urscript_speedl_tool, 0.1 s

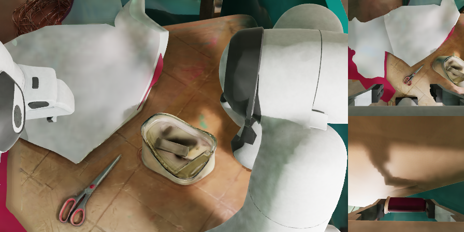R 307 1022 293, 63 68 -36, 49 0 87, 59. L -284 735 287, -1 100 -1, 99 1 13, 78. Camera 1053, 0 93 37, 100 0 0

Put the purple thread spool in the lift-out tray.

speedl(in_tool([-0.041, -0.020, -0.067, 0.00, 0.00, 0.00]), a=5) # right
rq_move(104) # right
speedl(in_tool([0.000, 0.000, 0.000, 0.00, 0.00, 0.00]), a=5) # left
rq_move(0) # left
